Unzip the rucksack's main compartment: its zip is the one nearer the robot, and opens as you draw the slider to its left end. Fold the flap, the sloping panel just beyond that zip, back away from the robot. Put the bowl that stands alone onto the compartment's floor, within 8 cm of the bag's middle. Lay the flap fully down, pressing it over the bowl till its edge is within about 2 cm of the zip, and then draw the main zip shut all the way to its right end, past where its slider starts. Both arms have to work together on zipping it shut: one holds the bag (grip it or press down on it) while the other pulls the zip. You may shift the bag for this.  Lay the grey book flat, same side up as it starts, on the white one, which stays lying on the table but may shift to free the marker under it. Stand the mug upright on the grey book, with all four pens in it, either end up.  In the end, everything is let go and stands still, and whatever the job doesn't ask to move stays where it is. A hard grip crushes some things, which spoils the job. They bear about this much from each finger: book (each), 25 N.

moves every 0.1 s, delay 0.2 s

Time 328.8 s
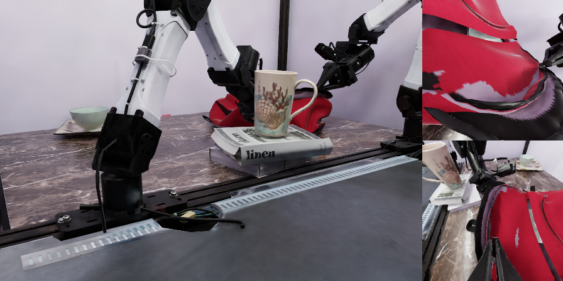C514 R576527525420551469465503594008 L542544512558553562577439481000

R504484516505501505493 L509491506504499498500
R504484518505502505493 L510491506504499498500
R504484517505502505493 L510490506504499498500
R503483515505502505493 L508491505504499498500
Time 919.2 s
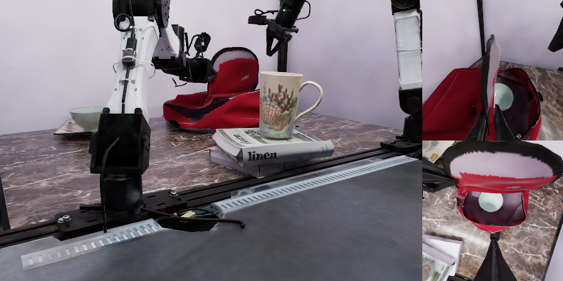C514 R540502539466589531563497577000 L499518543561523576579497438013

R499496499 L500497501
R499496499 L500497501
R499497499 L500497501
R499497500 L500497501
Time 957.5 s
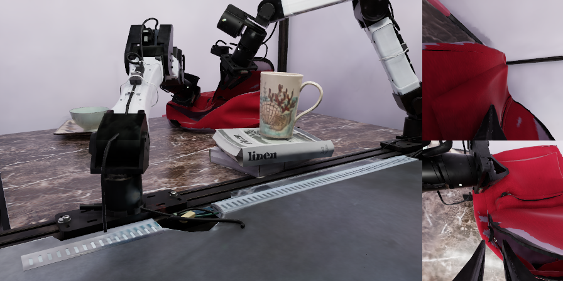C514 R507526528462581545575498566028 L486538569540536584534409522000

R493518498495496498500 L497506499497498501500
R493517498496496498500 L497506499497498501500
R494515499496497498500 L497506499497498501500
R496509500498498499500 L496506499497498501500
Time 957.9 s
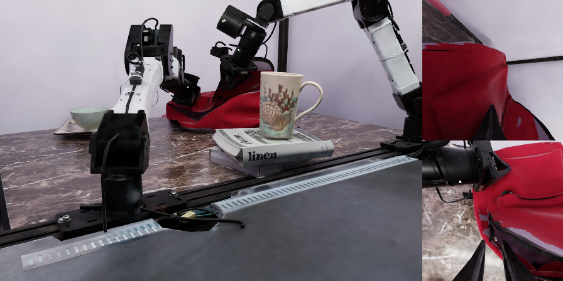C514 R507528527463582543573498568028 L486538569540536584534409522000

R497501501 L496506499497498501500
R498497501 L496506499497498501500
R498496500 L497506499497498501500
R498496501 L497506499497498501500
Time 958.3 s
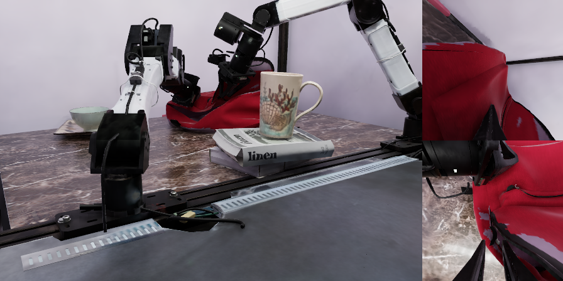C514 R506531527464584540572498569028 L486538569540536584534409522000

R499497501 L497506499497498501500
R499497501 L497506499497498501500
R499498501 L497506499497498501500
R499498501 L497506499497498501500
R499498501 L497506499497498501500
R500498501 L496506499497498501500
L496506499497498501500
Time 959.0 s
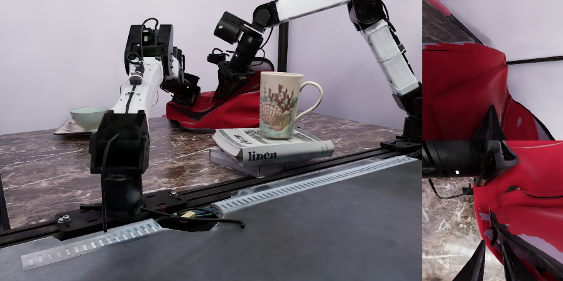C514 R506531527463584540572499569028 L486538569540536584534409522000

L497506499497498501500
L497507499497498501500
L497506499497498501500
L496506499497498501500
R499503502 L497506499497498501500
R498507504 L497506499497498501500
R496511506 L497506499497498501500
R495516508 L497506499497498501500
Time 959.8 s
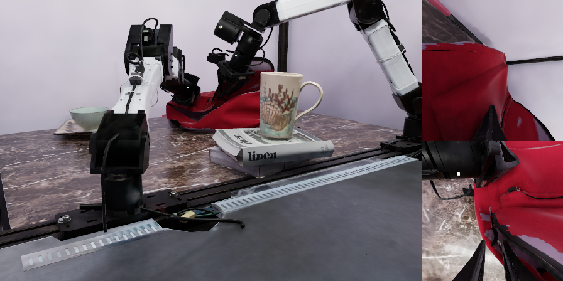C514 R505530527462583540572499569028 L486538569540536584534409522000

R495521508 L497506499497498501500
R495526507 L497506499497498501500
R495524502499499497500 L496506499497498501500
R495519498499499497500 L496506499497498501500
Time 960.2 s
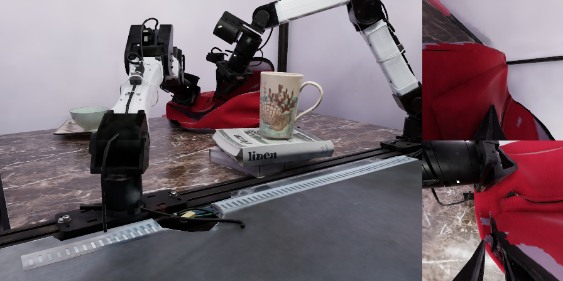C514 R503532529461582541573501569028 L486538569540536584534409522000

R495513495499499497500 L497506499497498501500
R495508494 L497506499497498501500
R495505493 L497506499497498501500
R497505492 L497506499497498501500
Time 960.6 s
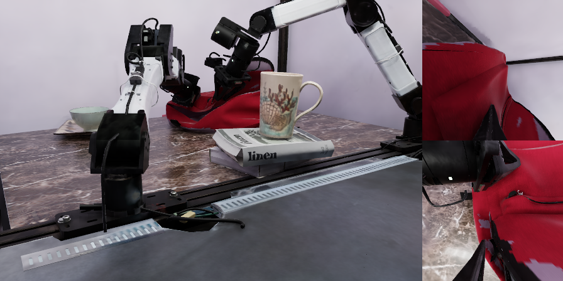C514 R502534530461582541573500568028 L486538569540536584534409522000

R498507490499499496500 L497506499497498501500
R499509488499499495500 L497506499497498501500
R500511488499499495500 L497506499497498501500
R501512489499499495500 L497506499497498501500
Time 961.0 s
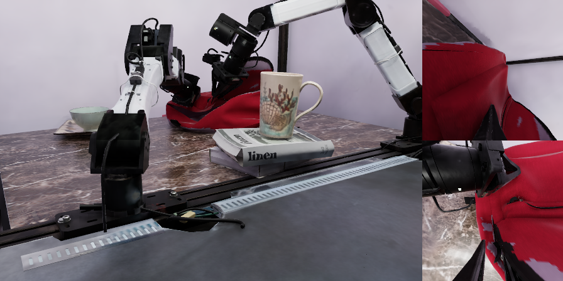C514 R500531530459581541573501568028 L486538569540536584534409522000

R502512490499500495500 L497507499497498501500
R503513491499500495500 L497506499497498501500
R503513491499500495500 L496506499497498501500
R503513491499500496500 L497506499497498501500
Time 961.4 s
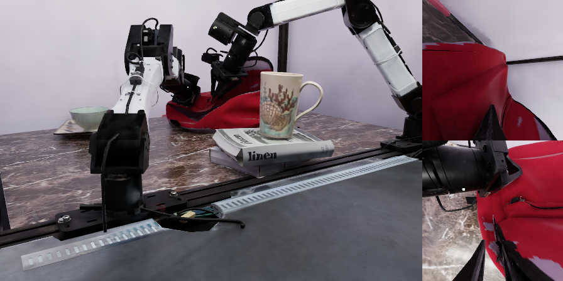C514 R500531530460581542573501569028 L486538569540536584534409522000

R502512492499500496500 L497506499497498501500
R502508495 L497506499497498501500
R502504498 L497506499497498501500
L497506499497498501500
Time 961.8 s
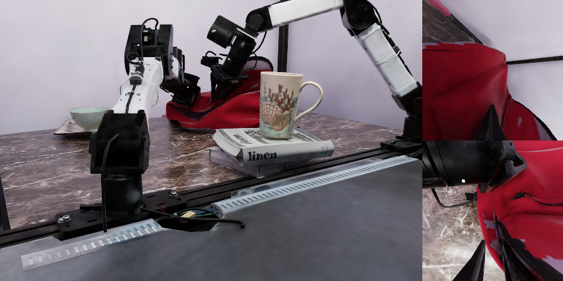C514 R500534527462583541572499569028 L486538569540536584534409522000

R500497501 L496506499497498501500
R499497501 L497506499497498501500
R499497501 L497506499497498501500
R499498501 L497506499497498501500
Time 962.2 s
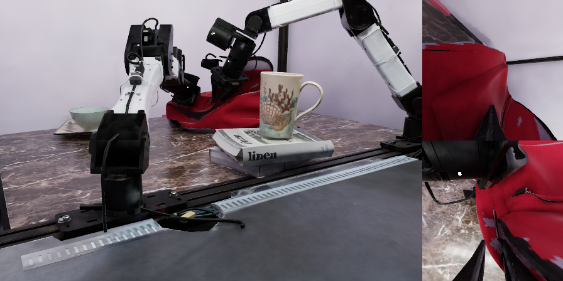C514 R501535527463584541573498569028 L486538569540536584534409522000

L497506499497498501500
L497506499497498501500
R499498499 L497506499497498501500
R498497497 L497506499497498501500
R497496496 L497506499497498501500
R496496494 L496506499497498501500
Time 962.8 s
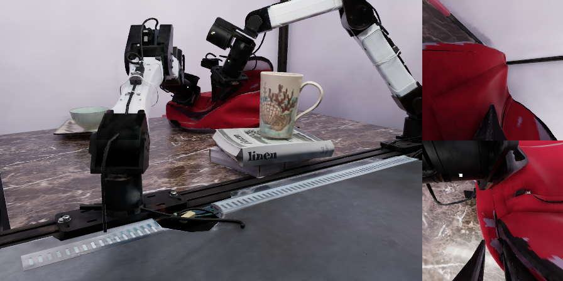C514 R501534527463583541573499569028 L486538569540536584534409522000

R497500494 L497506499497498501500
R499503495 L497506499497498501500
R501506497 L497506499497498501500
R501506498 L497506499497498501500
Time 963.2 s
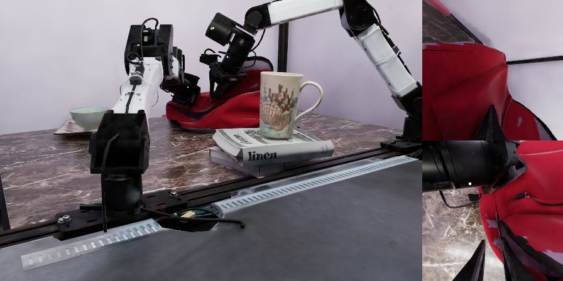C514 R499532526461583541573500569028 L486538569540536584534409522000

R501505498 L497506499497498501500
R500505498 L497506499497498501500
R500504498 L497506499497498501500
R500504499 L497506499497498501500
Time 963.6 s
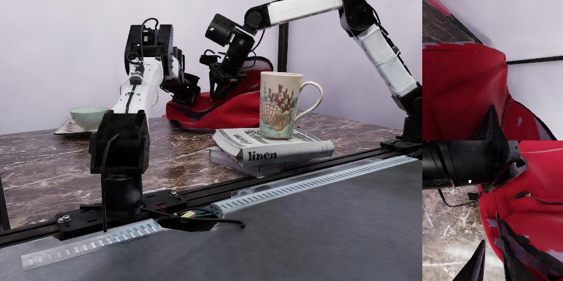C514 R499532526462583541573499569028 L486538569540536584534409522000

R501502499 L496506499497498501500
L497506499497498501500
L497506499497498501500
L497506499497498501500
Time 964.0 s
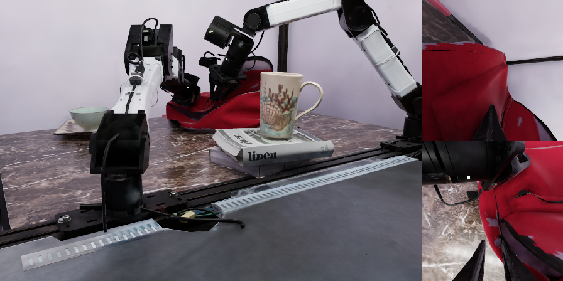C514 R499533526463583541573498569028 L486538569540536584534409522000

L497506499497498501500
L496506499497498501500
L496506499497498501500
L497506499497498501500
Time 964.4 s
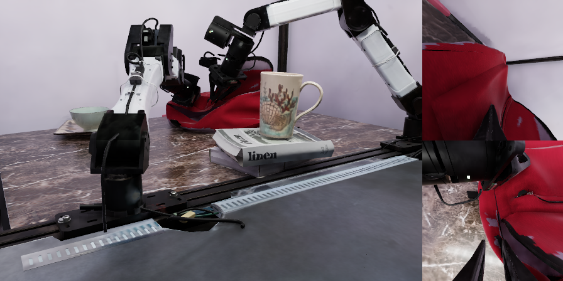C514 R499533526463583541573498569028 L486538569540536584534409522000

L497506499497498501500
L497506499497498501500
L497506499497498501500
L497507499497498501500
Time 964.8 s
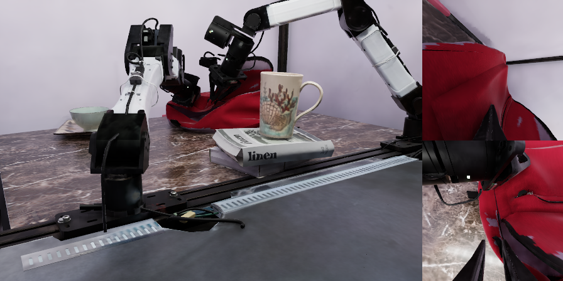C514 R499533526463583541573498569028 L486538569540536584534409522000

L497506499497498501500
L497506499497498501500
L497506499497498501500
L497506499497498501500
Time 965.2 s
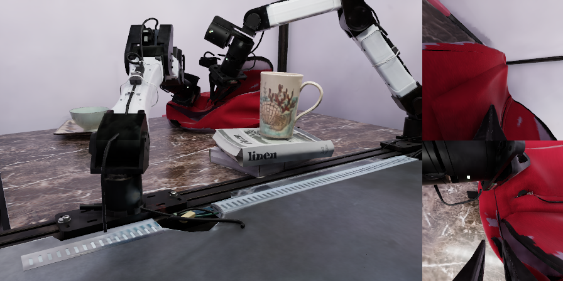C514 R499533526463583541573498569028 L486538569540536584534409522000

L497506499497498501500
R502499502 L496506499497498501500
R504499504 L497506499497498501500
R508495503 L497506499497498501500
R510488502 L497506499497498501500
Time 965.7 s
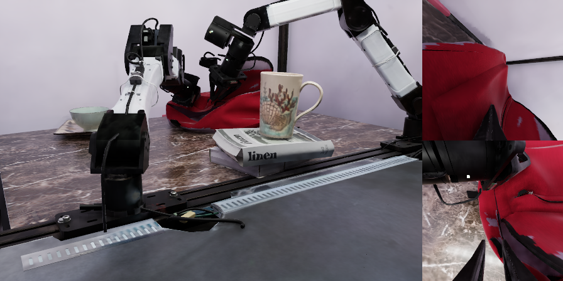C514 R500534526464584541573498569028 L486538569540536584534409522000

R511480500500500503500 L497506499497498501500
R511473499500500504500 L497506499497498501500
R507478499500500504500 L497506499497498501500
R504485500 L497506499497498501500
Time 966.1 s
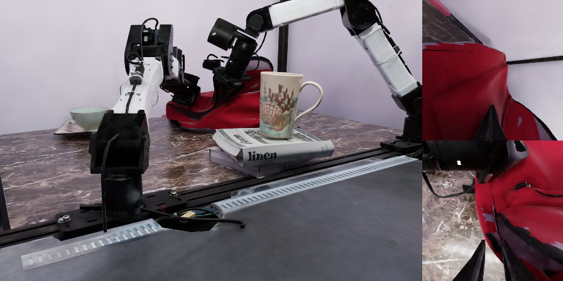C514 R504533525465584541573497569028 L486538569540536584534409522000

R502494500 L497506499497498501500
R502498500 L497506499497498501500
R502498500 L496506499497498501500
R501498500 L497506499497498501500
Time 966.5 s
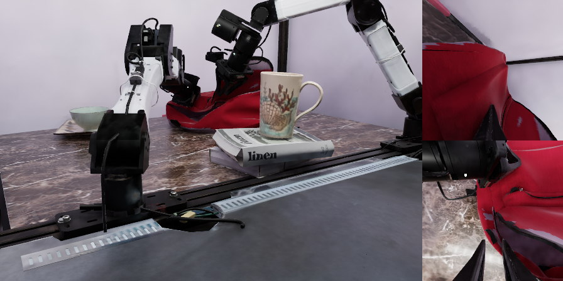C514 R504530525463583541573499569028 L486538569540536584534409522000

R501497500 L497506499497498501500
R501496500 L497506499497498501500
R501497500 L496506499497498501500
R500497500 L497506499497498501500
L497506499497498501500
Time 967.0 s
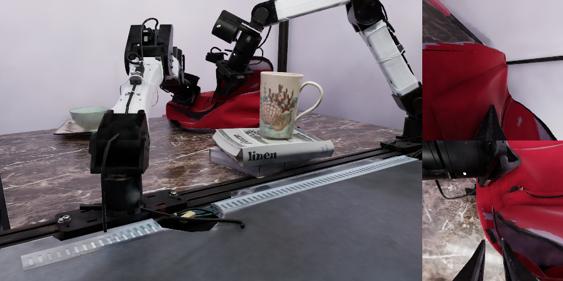C514 R505530525463583541573499569028 L486538569540536584534409522000

L497506499497498501500
L497506499497498501500
L497506499497498501500
L497506499497498501500
R512493497499497496492 L497506499497498501500
R525486493499494493492 L497506499497498501500
R530482492499493492495 L497506499497498501500
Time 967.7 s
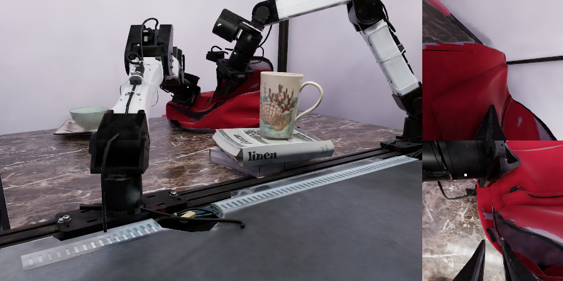C514 R505529525463584540573499569026 L486538569540536584534409522000

R534472494500492493486 L496506499497498501500
R535469497500492492491 L497506499497498501500
R532465506501492493489 L497506499497498501500
R529460514502492494493 L497506499497498501500
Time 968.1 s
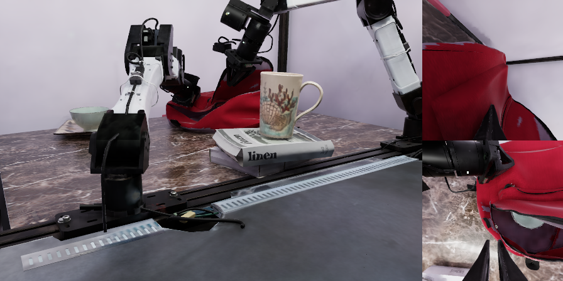C514 R513519522463585538569498572007 L486538569540536584534409522000

R513449528505493502494 L497506499497498501500
R501440538507493509500 L497506499497498501500
R493450542508494512500 L497506499497498501500
R489463543509494512500 L497506499497498501500
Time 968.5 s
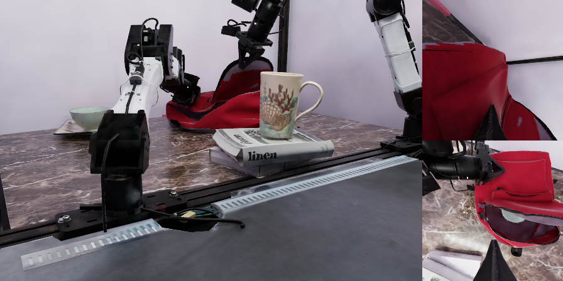C514 R518506528461584538566497575000 L486538569540536584534409522000

R486475541509494511500 L497506499497498501500
R487483543508495510500 L496506499497498501500
R490487546507496509500 L497506499497498501500
R493491541505497507500 L497506499497498501500
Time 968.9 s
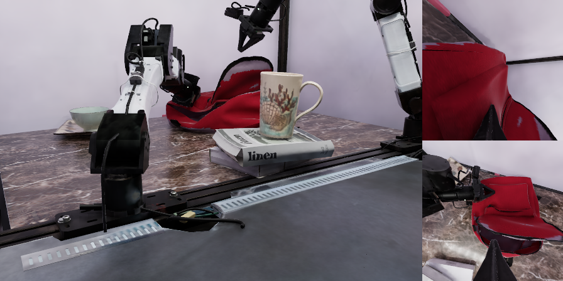C514 R518497542452577542565499576000 L486538569540536584534409522000

R498506536501499501500 L497506499497498501500
R501520530497500496500 L497506499497498501500
R499522522497500495500 L497506499497498501500
R503533514493501490500 L497506499497498501500
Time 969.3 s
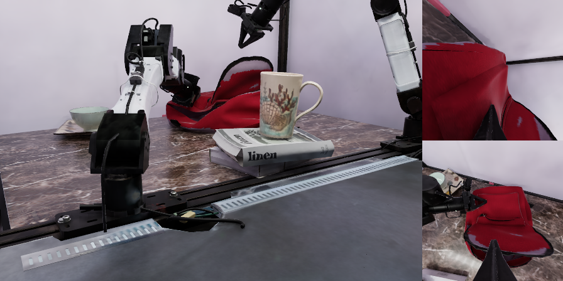C514 R519496551450575544566501575000 L486538569540536584534409522000

R508542507490501485500 L496506499497498501500
R510537500489501486500 L497506499497498501500
R512532498490501487500 L497506499497498501500
R511526496492501492500 L497506499497498501500
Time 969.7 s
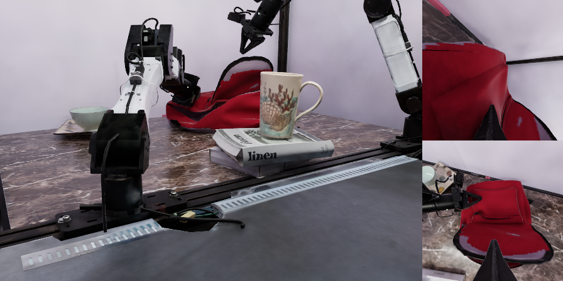C514 R521503554458582539568500574000 L486538569540536584534409522000

R506520497495501496500 L497506499497498501500
R505522496496501497500 L496506499497498501500
R508524494497501497500 L497506499497498501500
R509521492497501499500 L497506499497498501500
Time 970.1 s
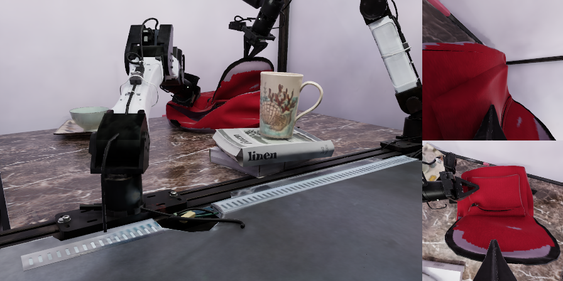C514 R525510551466588533568499573000 L486538569540536584534409522000

R508516492498501500500 L497506499497498501500
R506515493498501501500 L497506499497498501500
R504517494498500500500 L497506499497498501500
R500514496 L497506499497498501500
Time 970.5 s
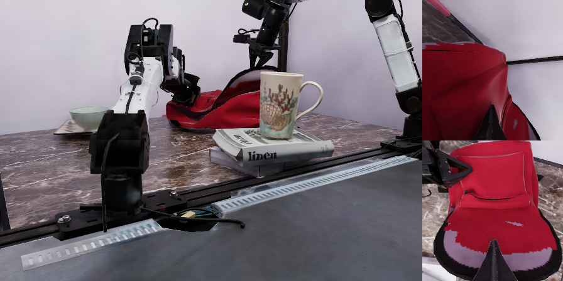C514 R530516548470590531569498572000 L486538569540536584534409522000

R499514496 L497506499497498501500
R498512497499499501500 L497506499497498501500
R499512497 L497506499497498501500
R498509497 L497506499497498501500
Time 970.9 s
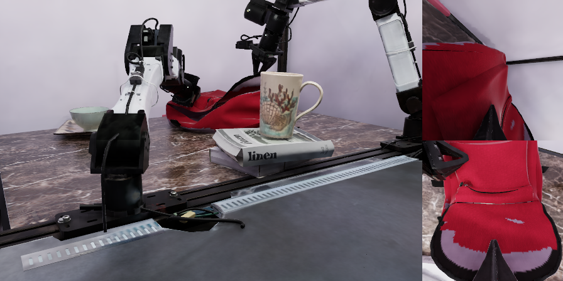C514 R532521547472592529569498572000 L486538569540536584534409522000

R498509497500499501500 L497506499497498501500
R499507497500500500500 L497506499497498501500
R499507497 L497506499497498501500
R500508496499499500500 L497507499497498501500
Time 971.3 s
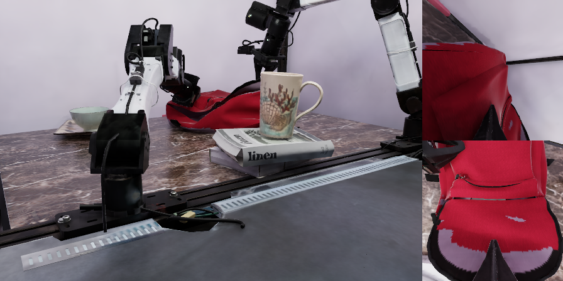C514 R534523546473592528569498572000 L486538569540536584534409522000

R501509496 L497506499497498501500
R498505497 L497506499497498501500
R497503498 L497506499497498501500
R495501499 L497506499497498501500
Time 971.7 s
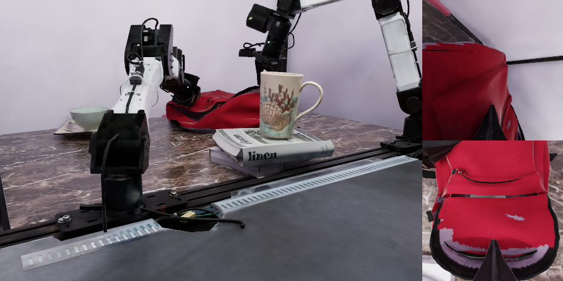C514 R535525545474593527569498572000 L486538569540536584534409522000

R495501499 L497506499497498501500
R495501499 L497506499497498501500
R495502499 L497506499497498501500
R496502499 L497506499497498501500
R497502499 L497506499497498501500
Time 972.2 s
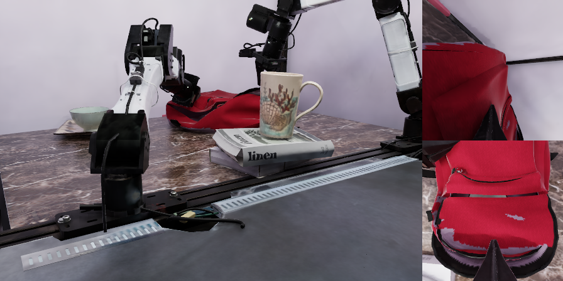C514 R535525545474593527569499572000 L486538569540536584534409522000

R498501499 L497506499497498501500
L497506499497498501500
L497506499497498501500
L497506499497498501500
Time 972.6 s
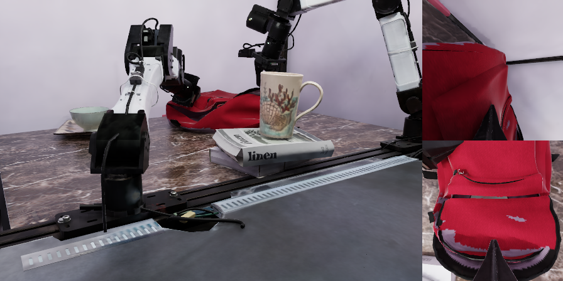C514 R534526545472592527569499573000 L486538569540536584534409522000

L497507499497498501500
L497506499497498501500
L497506499497498501500
R504492496502503500500 L497506499497498501500
R508484492503505500500 L497506499497498501500
R509478484504506502524 L497506499497498501500
R511474478505508504524 L497507499497498501500
R513480473505507503519 L497506499497498501500
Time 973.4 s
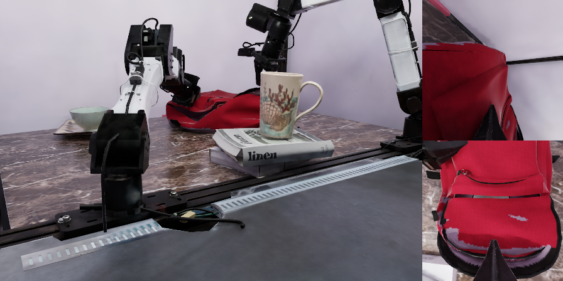C514 R533523542471591528569500573005 L486538569540536584534409522000

R512486473504506502500 L497506499497498501500
R510492479503506500500 L497506499497498501500
R508496486502505499500 L497506499497498501500
R507498490502504499500 L497506499497498501500
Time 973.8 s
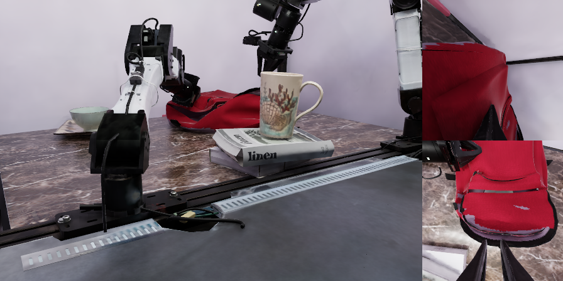C514 R535516531466588532569501572023 L486538569540536584534409522000

R508499491502502498500 L497506499497498501500
R508499492502502498500 L497506499497498501500
R507497494 L497506499497498501500
R507499495502502498500 L497506499497498501500
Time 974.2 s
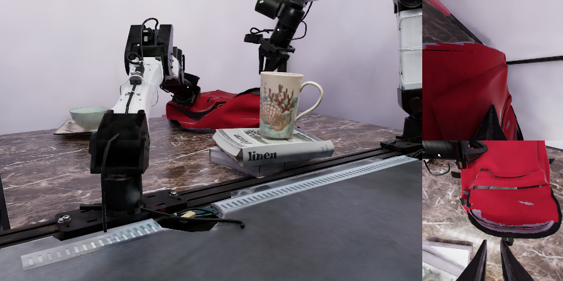C514 R535515527465588532568501573023 L486538569540536584534409522000

R508499495 L496506499497498501500
R508500495501501498500 L497506499497498501500
R508500497 L497506499497498501500
R508501500501502498500 L497506499497498501500
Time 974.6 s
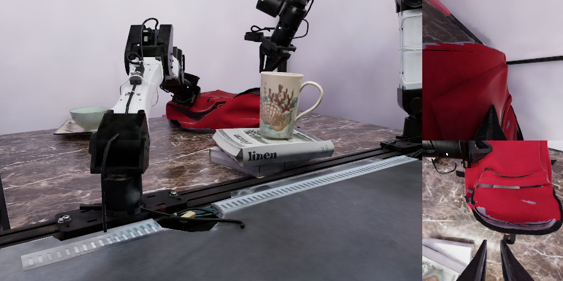C514 R535514524464588532567501574023 L486538569540536584534409522000

R506501501501503498500 L497506499497498501500
R505502502501503497500 L497506499497498501500
R505502502501503497500 L497506499497498501500
R505501503501503498500 L497506499497498501500
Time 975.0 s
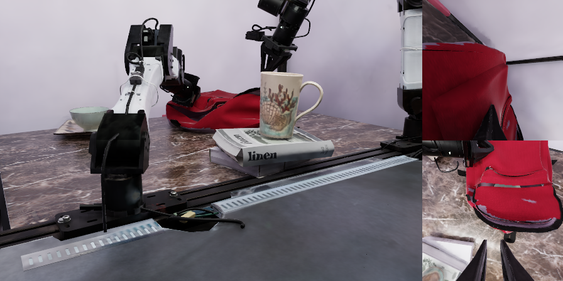C514 R536514523463588532567501574023 L486538569540536584534409522000

R506502504501503497500 L497506499497498501500
R505501503501503498500 L497506499497498501500
R504501503 L497506499497498501500
R502500502 L497506499497498501500
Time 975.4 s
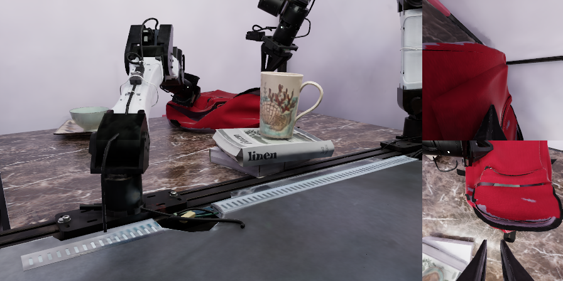C514 R537514524465588533568500573023 L486538569540536584534409522000

L497506499497498501500
L497506499497498501500
L497506499497498501500
L496506499497498501500
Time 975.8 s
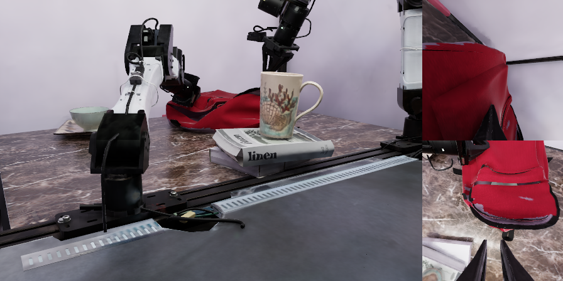C514 R537514524467588533569499572023 L486538569540536584534409522000

L497506499497498501500
L497506499497498501500
L497506499497498501500
L497506499497498501500
L497506499497498501500
L497506499497498501500
R484503496500493500500 L497506499497498501500
R470505491500486500500 L497506499497498501500
R463507489499483499500 L497506499497498501500
R456513486498476498500 L497506499497498501500
R453515486498472498500 L497506499497498501500
R450516488498469498500 L497506499497498501500
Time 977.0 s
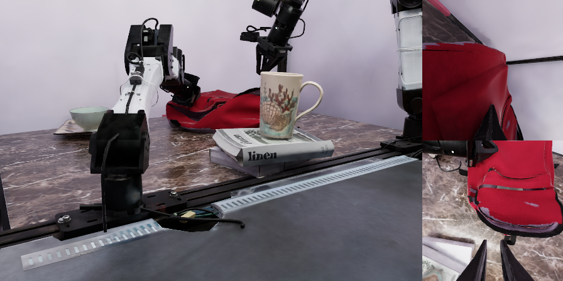C514 R530516523465589530561498579023 L486538569540536584534409522000

R448518489498467499500 L497506499497498501500
R461514491499474500500 L497506499497498501500
R468516495499475499500 L497506499497498501500
R474516499499477499500 L497506499497498501500
